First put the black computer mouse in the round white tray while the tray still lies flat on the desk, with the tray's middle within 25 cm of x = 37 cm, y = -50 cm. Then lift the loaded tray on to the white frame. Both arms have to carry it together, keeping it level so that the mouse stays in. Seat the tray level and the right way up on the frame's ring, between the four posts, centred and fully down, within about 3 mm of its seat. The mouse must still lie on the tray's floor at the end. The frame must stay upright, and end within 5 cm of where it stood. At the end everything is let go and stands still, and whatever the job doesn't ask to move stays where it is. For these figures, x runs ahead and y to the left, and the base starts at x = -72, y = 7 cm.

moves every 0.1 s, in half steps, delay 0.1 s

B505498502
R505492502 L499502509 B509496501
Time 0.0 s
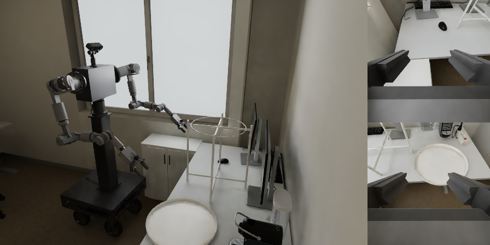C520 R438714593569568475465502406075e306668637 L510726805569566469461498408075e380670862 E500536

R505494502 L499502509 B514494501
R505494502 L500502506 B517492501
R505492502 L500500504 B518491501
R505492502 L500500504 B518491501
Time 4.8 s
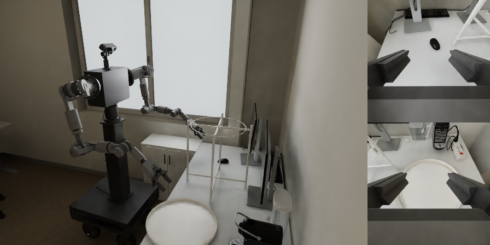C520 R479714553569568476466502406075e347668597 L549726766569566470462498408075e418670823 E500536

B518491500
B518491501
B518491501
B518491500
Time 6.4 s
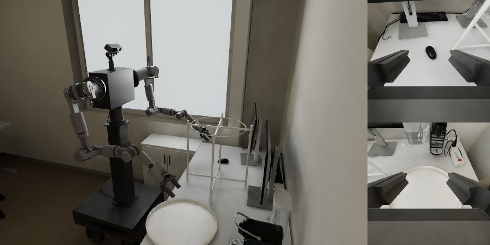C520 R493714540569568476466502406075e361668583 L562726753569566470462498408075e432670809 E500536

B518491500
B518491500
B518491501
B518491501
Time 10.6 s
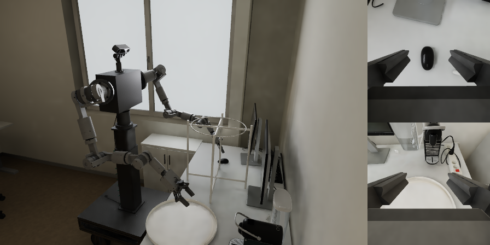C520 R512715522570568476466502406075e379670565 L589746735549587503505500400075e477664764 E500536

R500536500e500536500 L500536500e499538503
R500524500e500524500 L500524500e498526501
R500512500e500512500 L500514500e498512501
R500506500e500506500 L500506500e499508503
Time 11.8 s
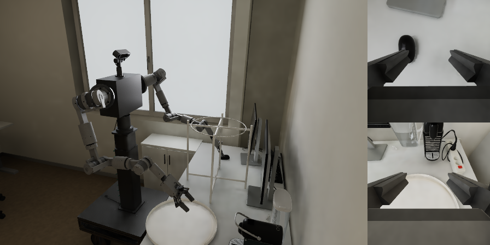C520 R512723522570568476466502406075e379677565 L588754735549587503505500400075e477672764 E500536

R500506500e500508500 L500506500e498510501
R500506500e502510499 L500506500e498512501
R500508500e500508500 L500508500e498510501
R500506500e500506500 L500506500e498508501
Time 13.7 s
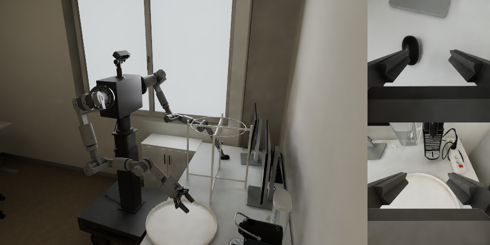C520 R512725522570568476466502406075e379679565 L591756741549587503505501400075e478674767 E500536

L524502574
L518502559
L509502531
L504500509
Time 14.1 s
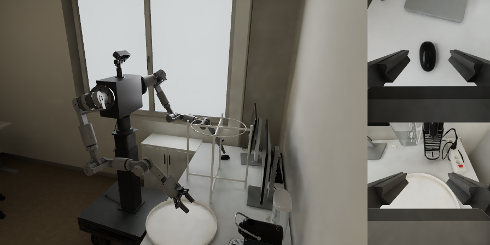C520 R512725522570568476466502406075e379679565 L595756755549587504507501400075e480674774 E500536

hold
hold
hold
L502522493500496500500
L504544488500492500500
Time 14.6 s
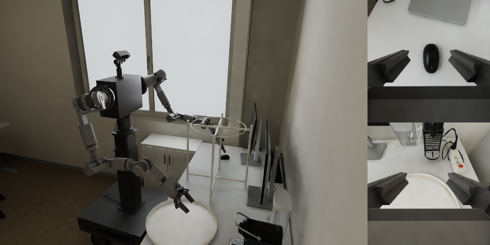C520 R512725522570568476466502406075e379679565 L596756756549587505508501400075e481673775 E500536

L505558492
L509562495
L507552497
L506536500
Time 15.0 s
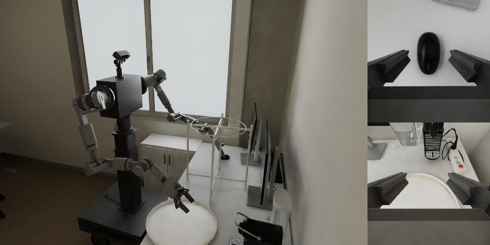C520 R512725522570568476466502406075e379679565 L595769754548588506510501401075e483672772 E500536

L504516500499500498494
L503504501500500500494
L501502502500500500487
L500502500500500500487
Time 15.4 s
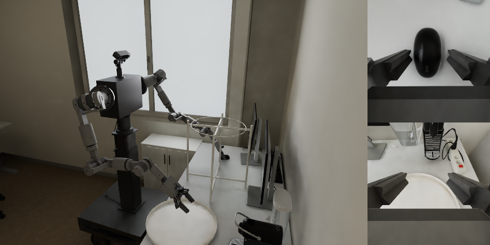C520 R512725522570568476466502406075e379679565 L596772754548587506510501401067e485671771 E500536

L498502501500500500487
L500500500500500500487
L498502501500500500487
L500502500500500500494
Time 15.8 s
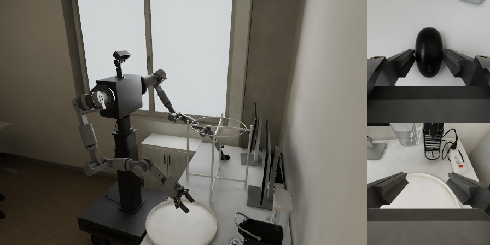C520 R512725522570568476466502406075e379679565 L596772754548587506510501401055e485671771 E500536

L500502500500500500494
L501498497500500500494
L500502500500500500504
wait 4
L497474499
L495444498
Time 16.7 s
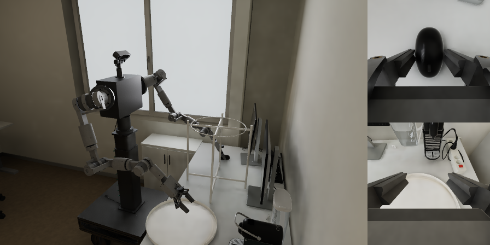C520 R512725522570568476466502406075e379679565 L596771754548587506510501401055e484671772 E500536

L470430482500514500500
L442426466500530500500
L414448453498532501500
L403466447498532501500
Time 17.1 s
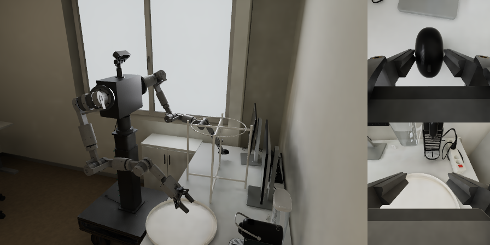C520 R512725522570568476466502406075e379679565 L590755749550587499496501400055e475676775 E500536

L396480441501532502500
L394486442501530502500
L396492439498532501500e436514539
L396496441498532501500e443508547
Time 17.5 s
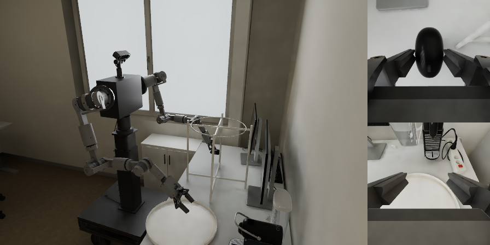C520 R512725522570568476466502406075e379679565 L569750736548587487472501404055e459680780 E500536

L393500444501534502500
L395500444502534499500
L398504445500538500500
L393506442501542502500e474496555
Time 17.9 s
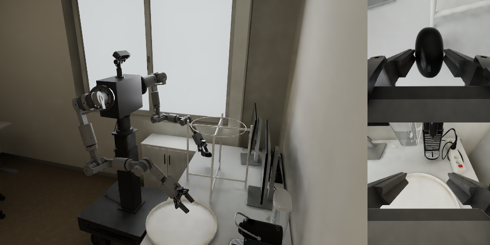C520 R512725522570568476466502406075e379679565 L547749723543587476448501414055e448682787 E500536

L395506444500540500500e485494557
L397508447500540500500
L396506445500532500500
L397504443500524500500
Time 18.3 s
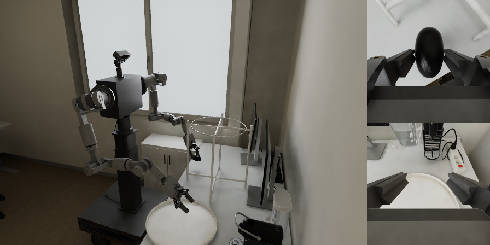C520 R512725522570568476466502406075e379679565 L524750711533587464426501433055e442681795 E500536

L398502445501518502500e472498504
L394502442501514502500e475498503
L402502445500512500500
L407502447500508500500
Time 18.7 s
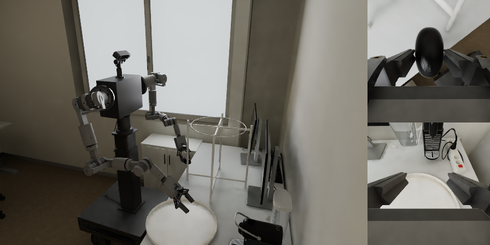C520 R512725522570568476466502406075e379679565 L503751699528588461417501444055e436680795 E500536

L429500459
L448500470500502500500e507500506
L476502488e523502517
L498504501
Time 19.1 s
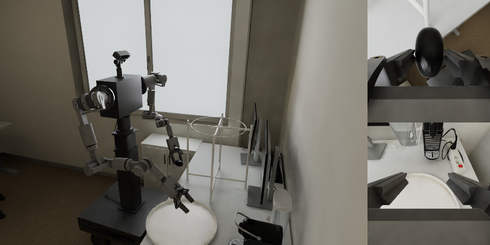C520 R512725522570568476466502406075e379679565 L488750690526588459416500446055e430680793 E500536

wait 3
B501494498
B501489496
B502485494
B503482494
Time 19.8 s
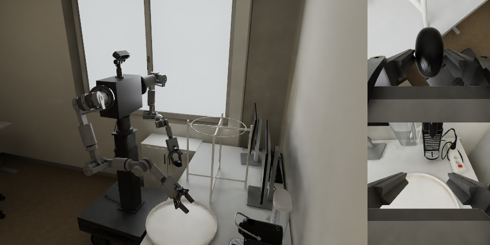C520 R511725521570568476466502406075e379679564 L487751690526588460416500446055e431680793 E500536

B503480493
B503480492
B503480492
B503480492
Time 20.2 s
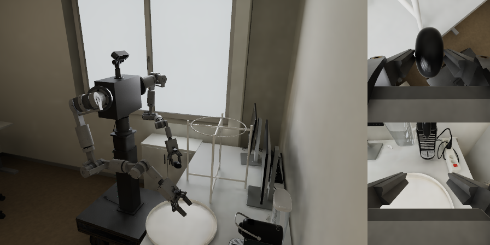C520 R508725514569568475465502406075e376679559 L486751684525588459415500447055e431680788 E500536

B503480492
B503480493
B503480492
B503480492
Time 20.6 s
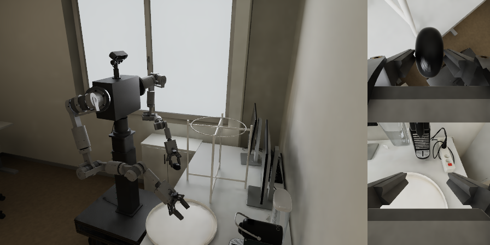C520 R504725508569568474464502407075e373679555 L484751678525588459414500448056e431680782 E500536

B504480492
B504480492
B504480492
B503480492
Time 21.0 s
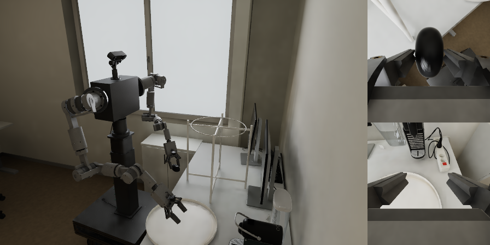C520 R500725501569568473462502407075e370679550 L483751671524588459414500449056e431680777 E500536

B503480492
B503480492
B503480492
B503480492
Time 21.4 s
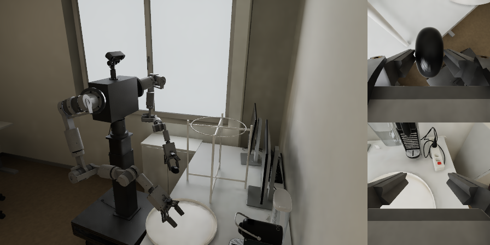C520 R496725495568568472461502408075e367679545 L481751665523588458413500451056e431680771 E500536

B503480492
B503480492
B503480492
B504480492
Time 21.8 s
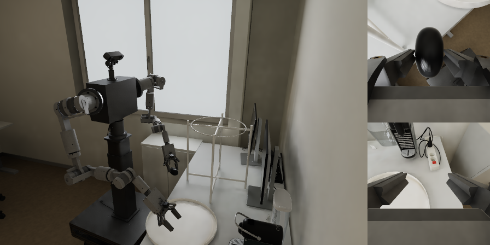C520 R492725488568568471460502409075e363679541 L480751659523588458412500452056e431680766 E500536

B504480493
B504480492
B503480492
B503480492
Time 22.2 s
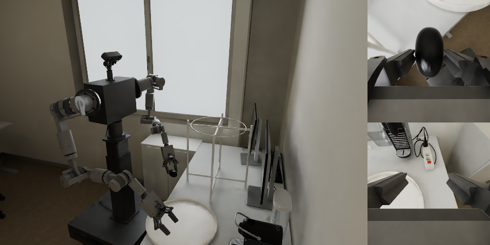C520 R488725482567568470458502409075e360679536 L478751653522588458412500453056e431680760 E500536

B503480492
B503480492
B503480492
B503480492
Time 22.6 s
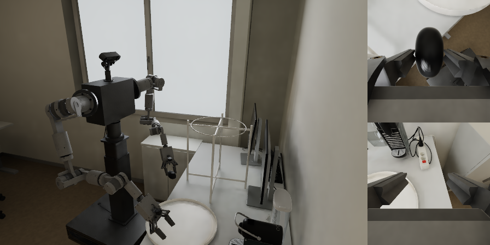C520 R484725476567568469457502410075e357679532 L476751646522588457411500454056e431680755 E500536

B503481492
B504481493
B504481492
B504480492
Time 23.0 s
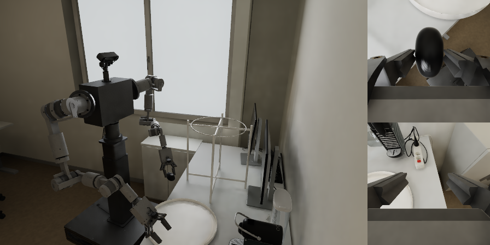C520 R480725470567568468456502410075e353679527 L475751640521588457410500456056e430680749 E500536

B503480492
B503480492
B503480492
B503480492
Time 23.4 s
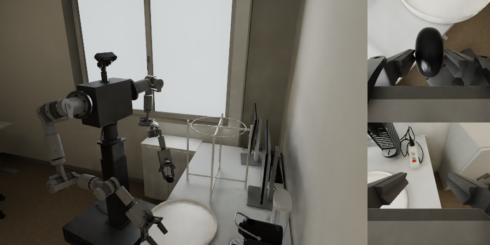C520 R476725463566568467455502411075e350679523 L473751634520588457410500457056e430680744 E500536

B503480492
B503480492
B503480492
B503480492
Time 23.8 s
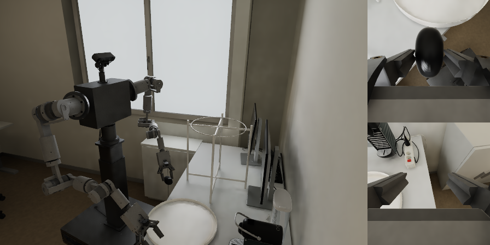C520 R471725457566568467453502412075e346679519 L471751628520588456409500458056e430680738 E500536

B503480492
B502485494
B502490497
B501495498
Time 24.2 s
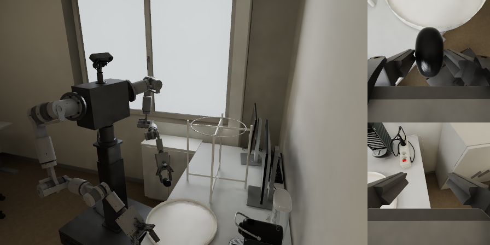C520 R467725452565568466452502412075e343679515 L469751622519588456409500459056e429680733 E500536

hold
hold
hold
R502510515 L514502476
R504516528 L529502454
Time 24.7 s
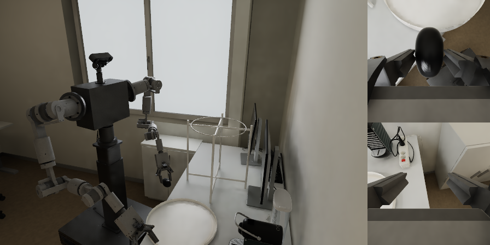C520 R467725451565567465452502412075e342679515 L469751621519588456409500460056e431680731 E500536

R506526543500500500494 L546500428e576508439
R510534554500500500494 L555502411e594504426
R510540561500498500490 L564502402
R510542566500498500494 L565502401
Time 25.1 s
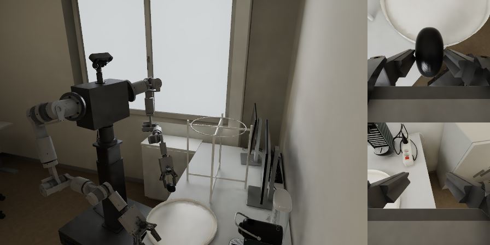C520 R469730460566567465452502412068e343680522 L479752606520588457408500460056e444681718 E500536

R512546569499498498491 L564506402
R512550574497498499494 L561508401e577472413
R511558581498498501487 L560514404e577466413
R514564586500498500491 L561518405
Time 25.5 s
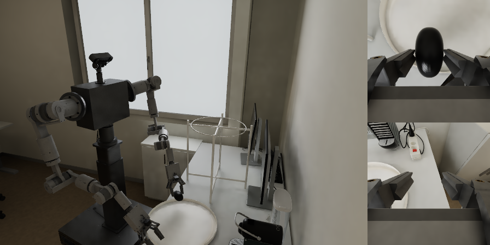C520 R471740474566566465453501412056e342681532 L492755586519588456409500460056e457677699 E500536

R514570582499496498490 L549534424
R515572579496496498500e503498530 L535544436
R508560555 L520552463e518472451
R505548534497496499500 L510550481e513480467
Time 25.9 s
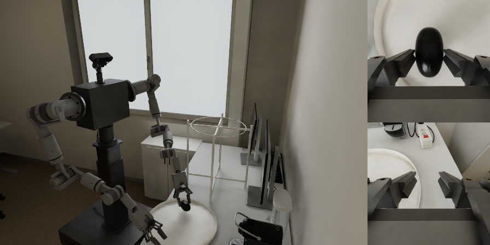C520 R473755491567566466455500411045e343680540 L502764573520588457409501459055e464670683 E500536

R503532514 L506540494
R502516503 L501526497
R501508502 L499512498500502500519
Re498504488 L499502498500502500519
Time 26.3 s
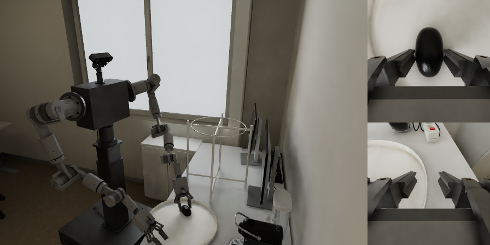C520 R474760495568565467457500410045e344680541 L503771572520588457409501460056e465667678 E500536

Re498504488 L500502500500500500516
L500502500500500500505
hold
hold
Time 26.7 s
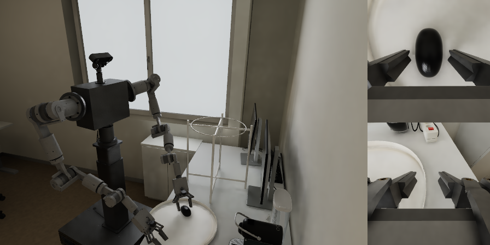C520 R474760494568565466456500410045e343680540 L503771572520588456408501460073e465667678 E500536

hold
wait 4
L500476500
L501452502
L510432513496490498500
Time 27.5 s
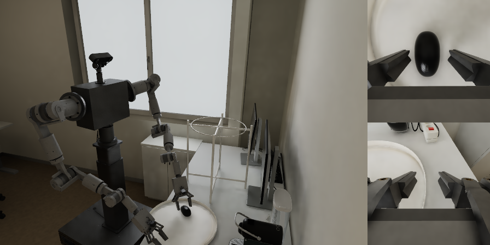C520 R474760494568565466456500410045e343680540 L502767570519587456408501461073e466667680 E500536

L522420527494482497500
L533444541489466493495e499524558
L542466550485452490495e479526551
L543490559488452486494
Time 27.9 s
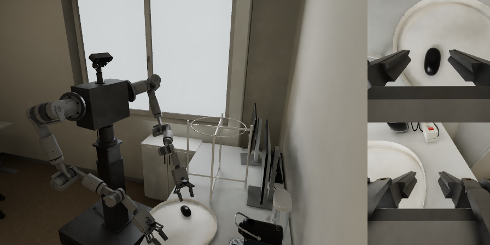C520 R474760494568565466456500410045e343680540 L507752574532583454418499443071e466671689 E500536

L546500557487450485489
L543518559489452485487
L543528556491454484487e475504493
L532538539496470489488e496496484
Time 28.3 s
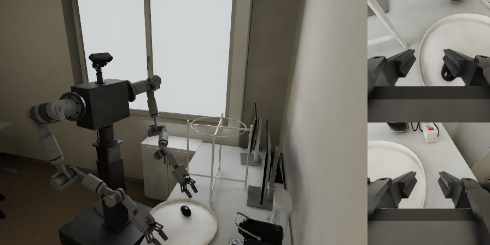C520 R474760494568565466456500410045e343680540 L519753587556574463446499416054e457675693 E500536

L520542523500484491492
L508526509500492496495
L501506497
hold
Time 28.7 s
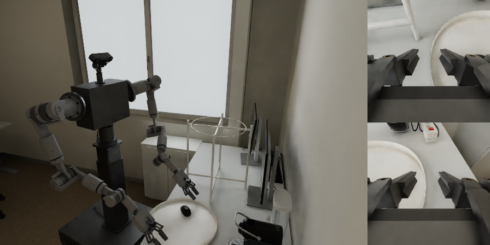C520 R474760494568565466456500410045e343680540 L522761594564571471457501410043e456675691 E500536

hold
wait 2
R503524505 L500522500
R503548510 L500542500
R502548508 L500544500
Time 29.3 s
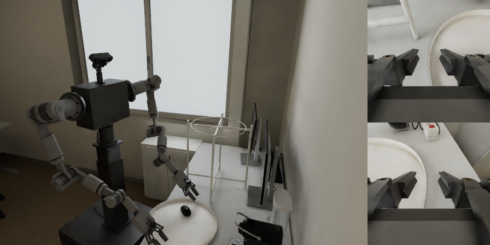C520 R474764495568565466456500410045e345680540 L522764594564571470457501410043e456674690 E500536

R504538502 L501538497
R503520501500498500460e509500488 L501520497500502500460e510494490
R502506499500498500460e501502490 L499504498500502500460e511498499
R499504498500500500468 L500500500500500500469
